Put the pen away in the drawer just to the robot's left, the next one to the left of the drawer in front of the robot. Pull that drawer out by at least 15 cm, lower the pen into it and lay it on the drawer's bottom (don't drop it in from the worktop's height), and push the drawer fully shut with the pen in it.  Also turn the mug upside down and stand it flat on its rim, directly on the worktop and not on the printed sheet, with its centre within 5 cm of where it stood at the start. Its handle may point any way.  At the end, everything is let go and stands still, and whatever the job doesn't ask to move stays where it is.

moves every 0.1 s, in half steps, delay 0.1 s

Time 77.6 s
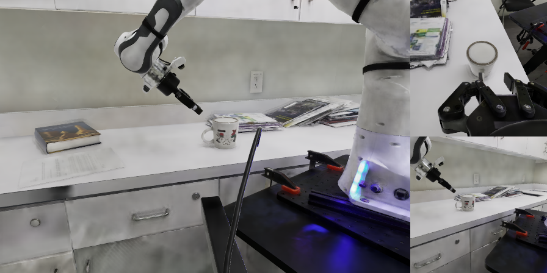C517 R495548486574567511516500401050e526449408

hold
hold
hold
hold
hold
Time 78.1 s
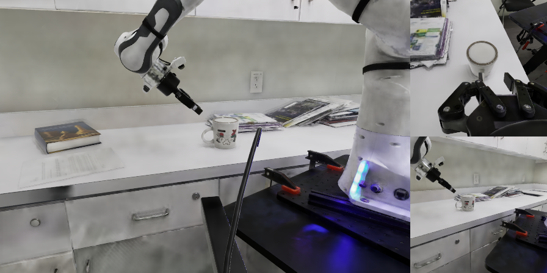C517 R495548486574567511516500401050e526449408

done
